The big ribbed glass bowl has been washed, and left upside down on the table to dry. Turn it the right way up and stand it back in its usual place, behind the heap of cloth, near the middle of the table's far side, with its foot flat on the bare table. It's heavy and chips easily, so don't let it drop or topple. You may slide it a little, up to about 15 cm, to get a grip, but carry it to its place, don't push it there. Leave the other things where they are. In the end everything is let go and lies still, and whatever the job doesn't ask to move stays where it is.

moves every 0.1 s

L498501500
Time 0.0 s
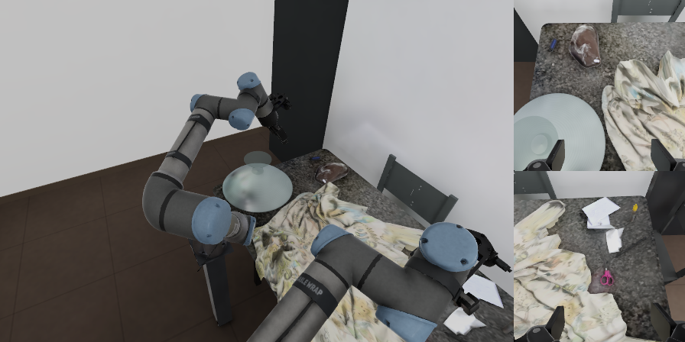C540 R611660334544587524546501411088 L526664498541588522547500412087

L496501501499501501500
L491503503497503502500
L486505504494504503500
L478508507492506503500
L472512509489507503500
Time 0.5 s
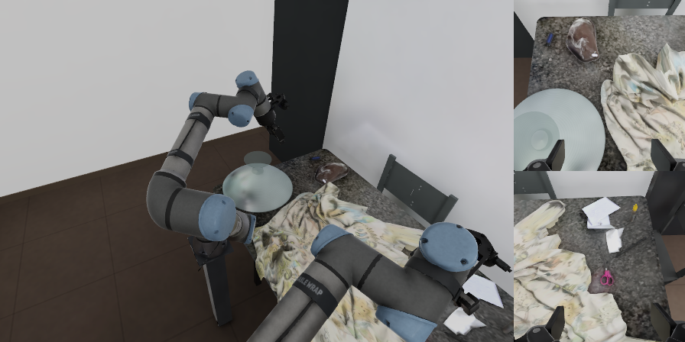C540 R611660334544587524546501411088 L522665499540590517544497410087

L463517513487508501500
L457522516484508499500
L449529521483508494500
L443534525482507490500
L438542530484506483500
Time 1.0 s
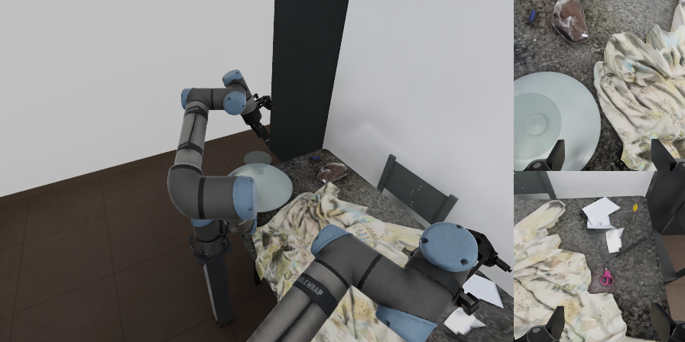C540 R611660334544587524546501411088 L509673504542591498536482409087

L434548534485504477500
L432555537489503470500
L431560540493502465500
L432565542500502461500
L434568544505501458500
